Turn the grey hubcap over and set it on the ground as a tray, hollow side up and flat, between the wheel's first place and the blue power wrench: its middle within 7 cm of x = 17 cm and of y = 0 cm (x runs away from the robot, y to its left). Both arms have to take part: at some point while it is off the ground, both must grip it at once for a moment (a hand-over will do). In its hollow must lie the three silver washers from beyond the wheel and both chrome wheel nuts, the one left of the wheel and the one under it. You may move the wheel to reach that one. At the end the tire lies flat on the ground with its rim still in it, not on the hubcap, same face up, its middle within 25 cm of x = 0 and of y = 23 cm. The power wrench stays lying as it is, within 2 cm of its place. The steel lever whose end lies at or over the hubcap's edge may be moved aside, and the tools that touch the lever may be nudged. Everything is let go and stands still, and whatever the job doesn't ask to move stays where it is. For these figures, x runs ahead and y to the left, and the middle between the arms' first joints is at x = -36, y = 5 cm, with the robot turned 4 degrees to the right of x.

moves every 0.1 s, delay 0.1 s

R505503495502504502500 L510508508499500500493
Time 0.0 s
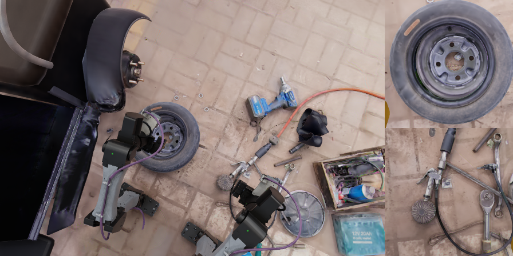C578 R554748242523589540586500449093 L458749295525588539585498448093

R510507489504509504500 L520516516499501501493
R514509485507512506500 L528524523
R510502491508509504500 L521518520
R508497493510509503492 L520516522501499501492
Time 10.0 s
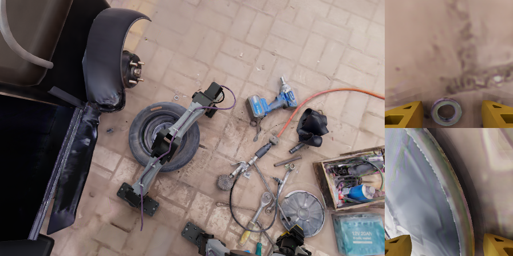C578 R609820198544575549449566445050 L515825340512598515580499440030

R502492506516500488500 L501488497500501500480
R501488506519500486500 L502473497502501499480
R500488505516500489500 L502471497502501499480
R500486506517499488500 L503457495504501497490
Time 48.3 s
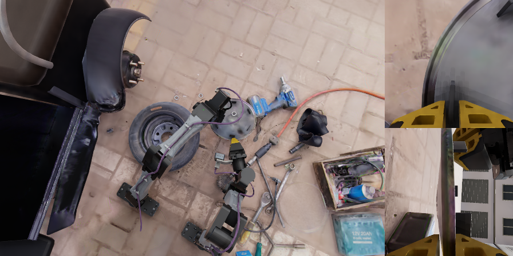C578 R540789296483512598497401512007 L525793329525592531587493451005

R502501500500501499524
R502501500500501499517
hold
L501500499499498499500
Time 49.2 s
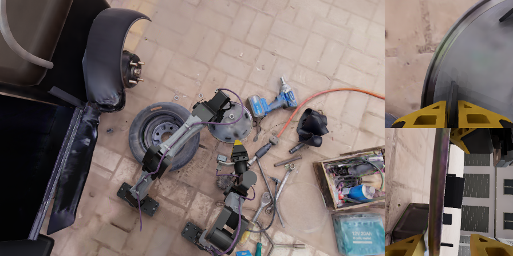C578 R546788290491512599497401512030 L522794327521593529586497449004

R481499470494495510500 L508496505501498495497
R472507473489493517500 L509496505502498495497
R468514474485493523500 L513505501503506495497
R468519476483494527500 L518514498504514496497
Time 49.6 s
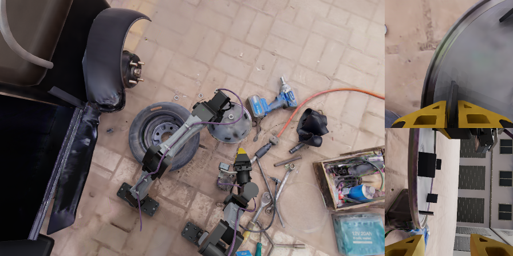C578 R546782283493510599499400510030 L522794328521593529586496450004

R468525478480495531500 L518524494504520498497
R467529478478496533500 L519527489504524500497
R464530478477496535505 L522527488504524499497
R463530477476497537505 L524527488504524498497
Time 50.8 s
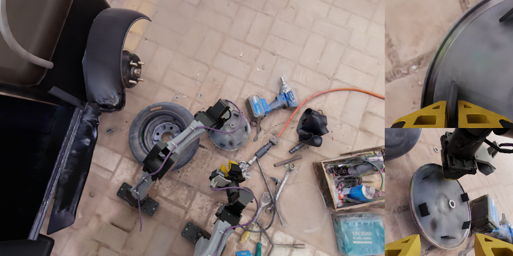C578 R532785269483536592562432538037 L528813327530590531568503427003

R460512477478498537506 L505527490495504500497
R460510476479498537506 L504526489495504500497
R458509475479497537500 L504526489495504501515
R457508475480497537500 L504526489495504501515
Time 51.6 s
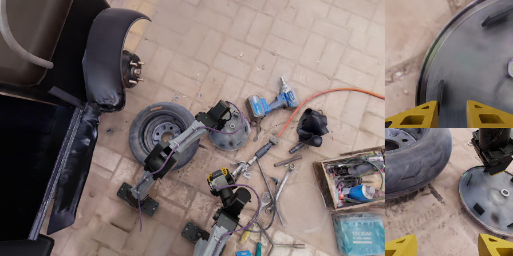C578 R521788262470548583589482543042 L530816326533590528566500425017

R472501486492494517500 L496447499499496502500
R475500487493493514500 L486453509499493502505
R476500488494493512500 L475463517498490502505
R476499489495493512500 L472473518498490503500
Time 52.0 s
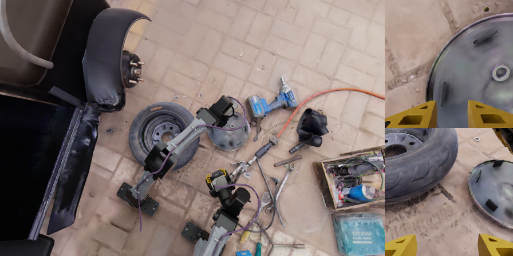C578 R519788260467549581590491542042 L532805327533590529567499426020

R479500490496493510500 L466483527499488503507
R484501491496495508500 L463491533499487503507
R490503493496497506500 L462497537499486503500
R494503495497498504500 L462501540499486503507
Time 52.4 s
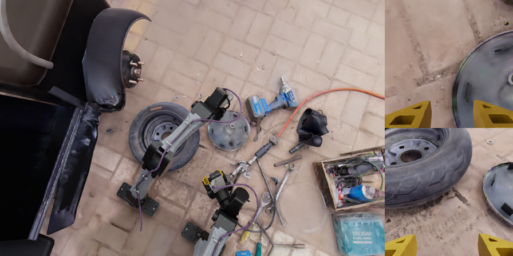C578 R515788259460547578588498547042 L526799336532589532573499431027

R497503497498499502500 L461502540498487503507
R499502498 L462501539499487503500
L462503538498487503506
L464507534498488503506
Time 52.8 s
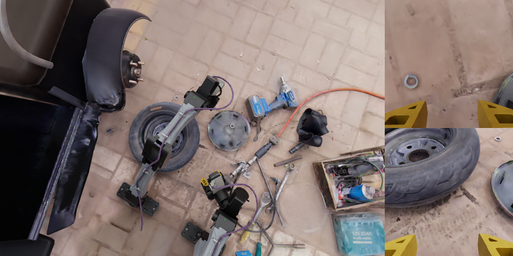C578 R513788258457548577588502548042 L517799351529588537580499441036

L468509528497489504500
L475516515495491505500
L481519506495494505500
L484520500495495505500
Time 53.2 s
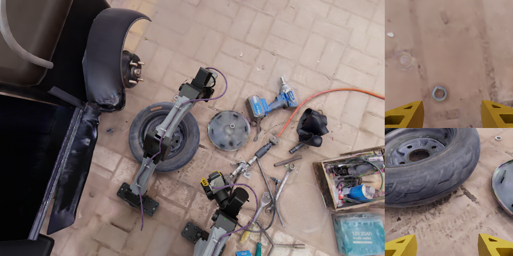C578 R513788258457548577588502548042 L512802358527589538584498445039

L485518500495495505500
L485519501495495505500
L485521501495495505500
L485517502496495505500
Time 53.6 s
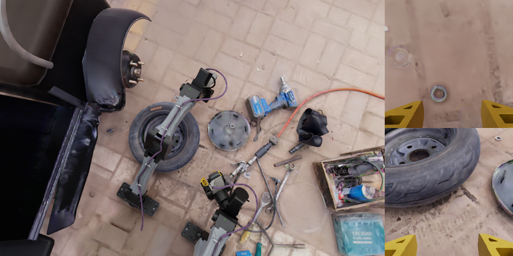C578 R513788258457548577588502548042 L512807358525590536584498446039

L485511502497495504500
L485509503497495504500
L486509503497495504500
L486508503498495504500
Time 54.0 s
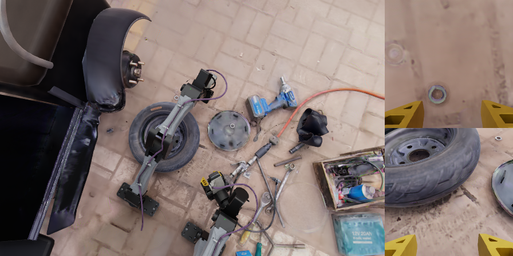C578 R513788258457548577588502548042 L512810358524591534584498446039

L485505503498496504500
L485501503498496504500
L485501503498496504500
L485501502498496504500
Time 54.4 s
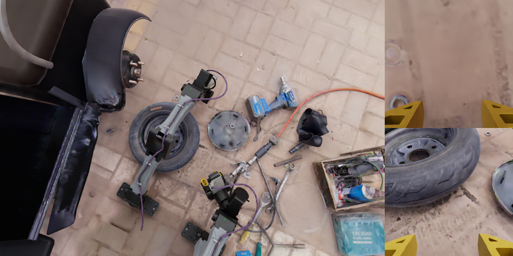C578 R513788258457548577588502548042 L512812358524591534584498446039

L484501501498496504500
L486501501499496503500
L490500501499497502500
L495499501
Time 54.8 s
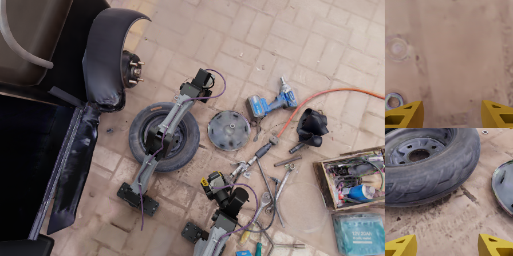C578 R513788258457548577588502548042 L509812358522592532585498448039

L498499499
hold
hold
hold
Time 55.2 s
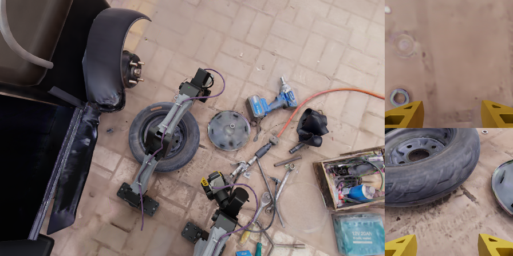C578 R513788258457548577588502548042 L508812358520592532586499449039

hold
L487503505500497500500
L474504510500494500500
L471505511500494500500
L466502517502493499500
L468496520505493498500
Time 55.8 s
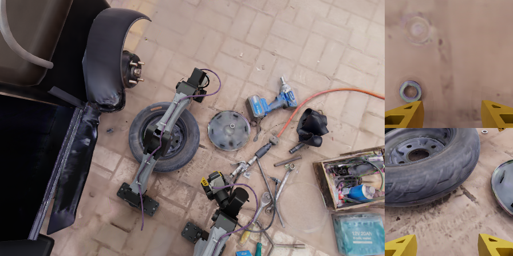C578 R513788258457548577588502548042 L501817359517594529588499453039

L480491516506495498500
L489494512506497497500
L498494511508499497500
L501497509507500497500
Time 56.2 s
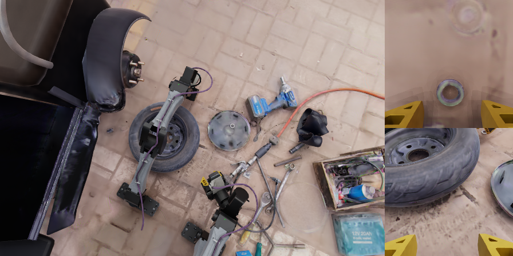C578 R514788258457548577588502548042 L493823362514595529591499459039

L502491510507500497500
L502492509507500497500
L501496507505500497500
L500499505504500498500
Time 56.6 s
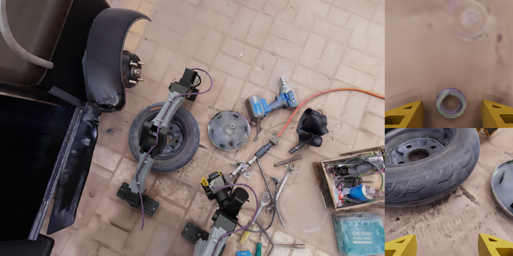C578 R514788258457548577588502548042 L493824363515594532591500459039

L500502504503500498500
L499503502503500498500
L499506501
L499509500
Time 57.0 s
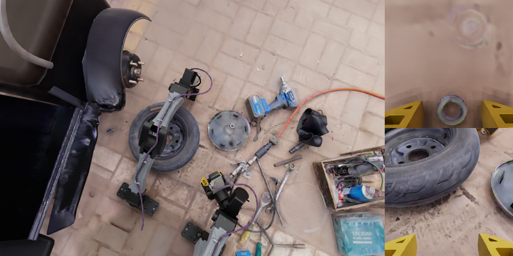C578 R514788258457548577588502548042 L494824364516593534591500459039

L499510500
L498511498
L498511497
L497510496
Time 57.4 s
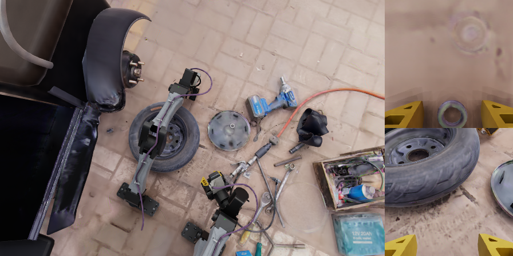C578 R514788258457548577588502548042 L494824365516592537591500459039

L497511495
L497511495
L497511495
L497511495
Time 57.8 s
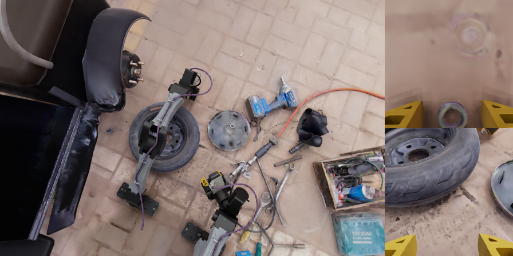C578 R514788258457548577588502548042 L494824366517591537591500459039

L497511495
L497510495
L497511495497500500500
L497511494497500500500
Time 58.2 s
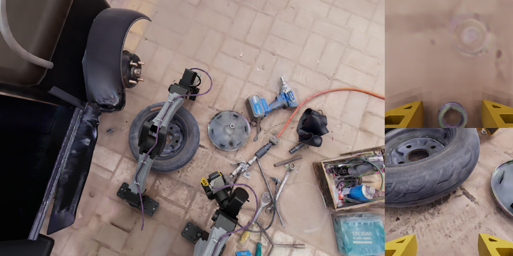C578 R514788258457548577588502548042 L494824366517591537591500459039

L497510495497500500500
L497510495497500501500
L496510495497500501460
L496510495497500501460
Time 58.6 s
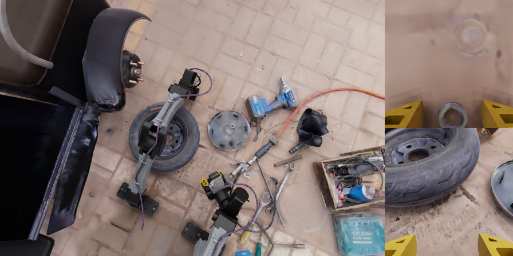C578 R514788258457548577588502548042 L494824366517591538591500459030

L497510494497500501479
L497510494497500501479
L497510494497500501479
L497493494497501500490
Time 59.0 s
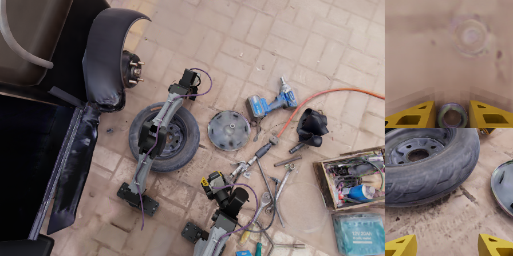C578 R514788258457548577588502548042 L494824366517591538591500459021

L497476494498503500490
L497460494499503500490
L497442496501504500490
L501428498503505498490
L506416501507506497490
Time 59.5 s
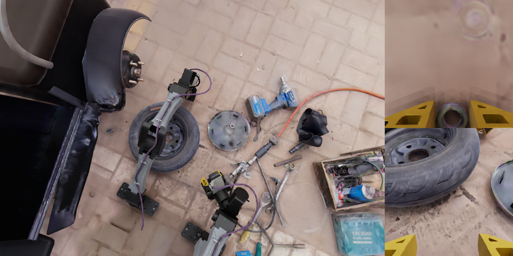C578 R514788258457548577588502548042 L492822363515593533591500459021

L507426502507506496490
L517435490506507496490
L527442480505508496490
L527448480505508496490
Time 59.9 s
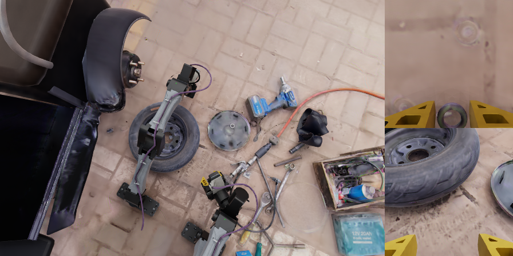C578 R514788258457548577588502548042 L492812363515593534590501457021

L536454474505509495490
L540462469504509496490
L543468466503509496490
L536467478505507495490
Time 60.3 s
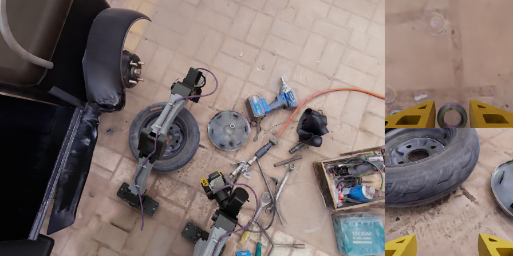C578 R514788258457548577588502548042 L500808355517594531587501451021

L536465480506506494490
L536462480507505493490
L541461476507506493490
L536460483508505493490
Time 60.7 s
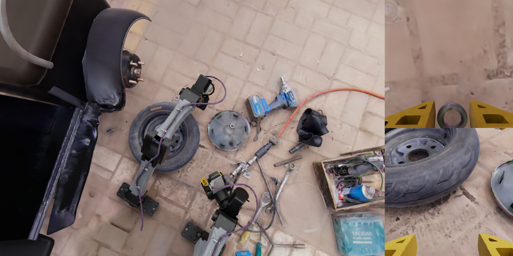C578 R514788258457548577588502548042 L508809347517595527584500446021

L539461482508506493490
L538463480507505493490
L540464477506505493490
L534463482506505493490
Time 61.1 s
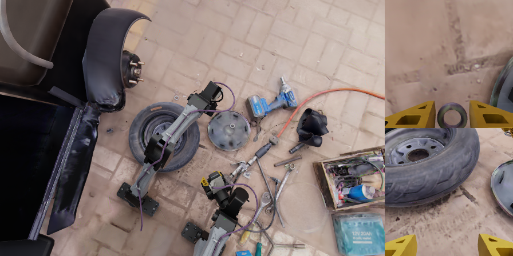C578 R514788258457548577588502548042 L517808339520595526581499442021

L536463480506505493490
L536463478506505493490
L540463475506505494490
L535463479506505494490
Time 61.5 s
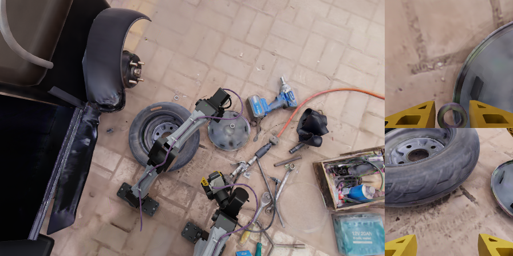C578 R514788258457548577588502548042 L526808332522595524578498438021

L535463478506505494490
L535463479505504494490
L538464476505504494490
L532466482505504495490
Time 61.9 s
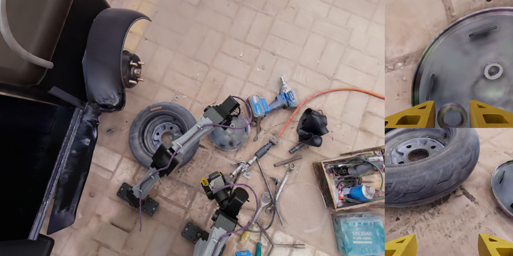C578 R514788258457548577588502548042 L536805323526594524574496433021

L532478478503504497490
L532487476501504499490
L532493476501504499490
L527504476500504501490
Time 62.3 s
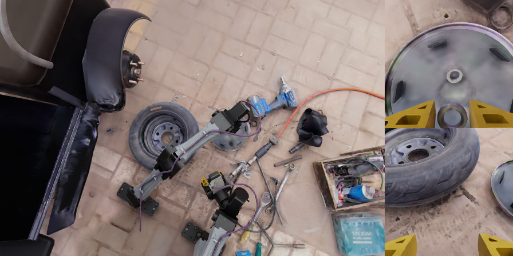C578 R514788258457548577588502548042 L546802317529593523571495430021

L521510479499504502490
L515517489499502503490
L511521496499501503490
L508525498499500504490
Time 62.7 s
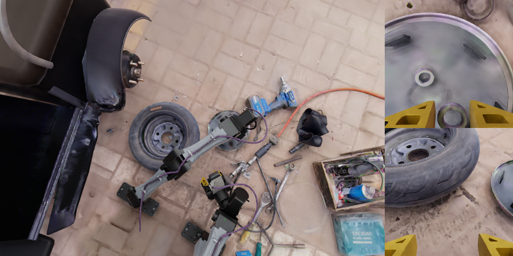C578 R514788258457548577588502548042 L550810311526595519569496428021

L507526498499500504490
L507512498
L507498498
L509486499503501498514
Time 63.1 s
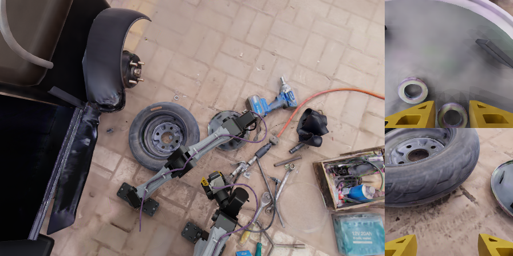C578 R514788258457548577588502548042 L549822311520597515570497429021

L510483499503501497512
L510483499503502497511
L508488498503501498500
L504494497
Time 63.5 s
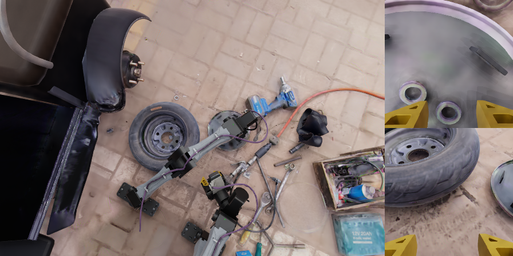C578 R514788258457548577588502548042 L551819312522596517570497428032

L501496499
L499472501502497496500
L498449502504494493500
L489436507504491492500
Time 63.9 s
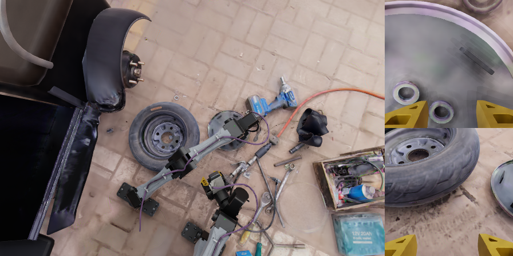C578 R514788258457548577588502548042 L552818311522596518570497429032

L481427513505489491500
L470442520504488493500
L459466524501489497500
L451488529499489500500
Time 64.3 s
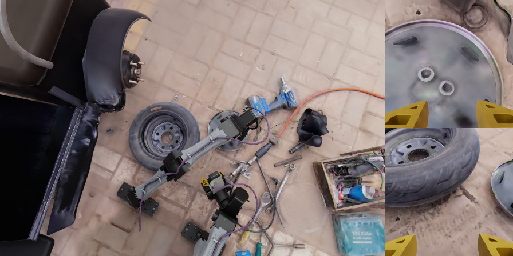C578 R514788258457548577588502548042 L549801312527593523575495434032

L463497525499491500500
L468494523501493498500
L472486523503493496500
L467482526503493496500
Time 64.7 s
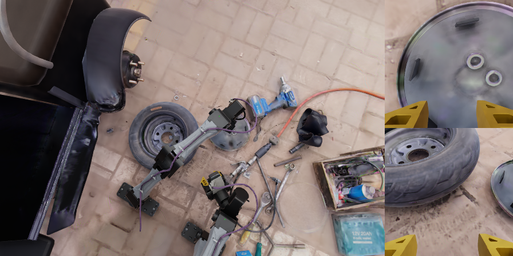C578 R514788258457548577588502548042 L535804319519596521581496442032

L475479524504494495500
L471480527504494495500
L468484526503494496500
L464486526502494497500
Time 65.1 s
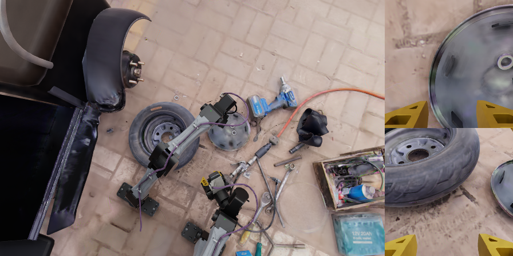C578 R514788258457548577588502548042 L526803325518596523586496449032

L472486522502496497500
L470485522502496497505
L468485520502496497505
L463485521501496498500
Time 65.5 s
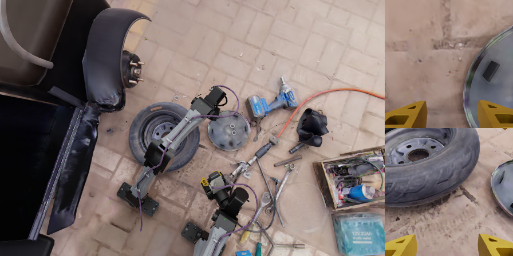C578 R514788258457548577588502548042 L516803332515596524589497455035

L468485517501497498500
L467486518501496498500
L467486517500496498500
L463486519500496498500
